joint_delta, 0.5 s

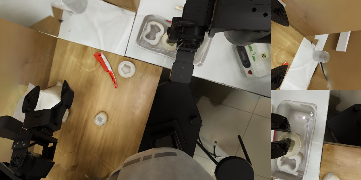R joints -73 -63 92 -122 20 1 77, 348 -208 113, 0 0 -100, 49 87 0, 18. L joints 24 23 19 -158 62 73 32, 367 221 197, 79 -13 -60, -17 -99 -1, 92. Camera 281 -103 700, -6 15 -99, -35 -93 -12

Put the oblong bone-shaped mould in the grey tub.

R523518519531525498471482
